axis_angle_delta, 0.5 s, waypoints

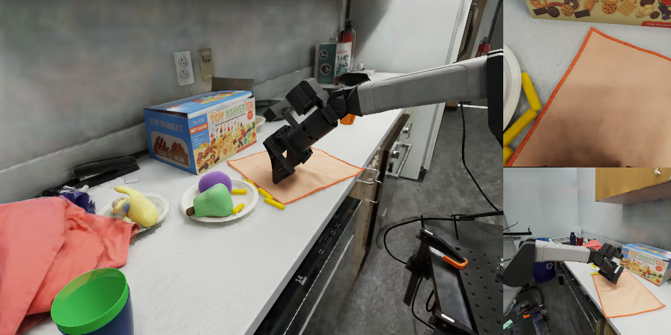R 559 -132 14, 70 -10 -70, -13 -99 0, 74. Camera 371 471 358, 37 -81 -46, -92 -40 -4

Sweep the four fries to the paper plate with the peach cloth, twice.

position: -5.5 -10.5 -1.2; rotation: 0.37 0.92 0.15 2.7
